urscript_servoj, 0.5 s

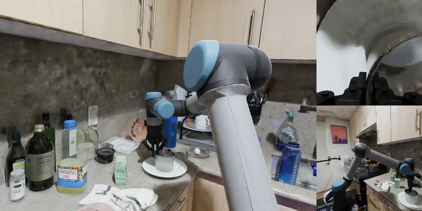R joints -213 -59 84 -115 -95 13, 621 -275 79, -6 -6 -100, -72 -69 9, 5. Camera 83 460 475, 58 -80 -17, -80 -60 6
servoj([-3.7248, -1.0289, 1.4727, -2.0018, -1.6566, 0.2244])
rq_move(239)

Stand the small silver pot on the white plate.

servoj([-3.7248, -1.0279, 1.4734, -2.0020, -1.6566, 0.2244])
rq_move(164)
